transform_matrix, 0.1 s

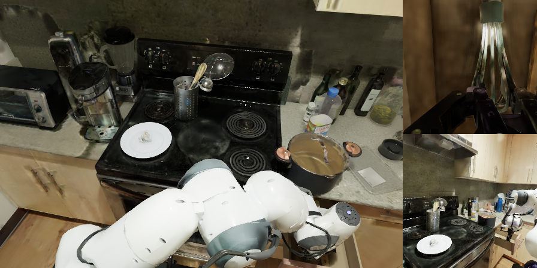R 304 -611 -105, 11 2 -99, -6 -100 -3, 26. Camera -139 -258 877, 72 9 -69, 13 -99 1
matrix: 0.992 -0.062 0.106 0.304 -0.064 -0.998 0.019 -0.611 0.104 -0.025 -0.994 -0.105; gripper: 0.026

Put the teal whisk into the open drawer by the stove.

matrix: 0.983 -0.070 0.171 0.310 -0.069 -0.998 -0.011 -0.619 0.171 -0.001 -0.985 -0.113; gripper: 0.000
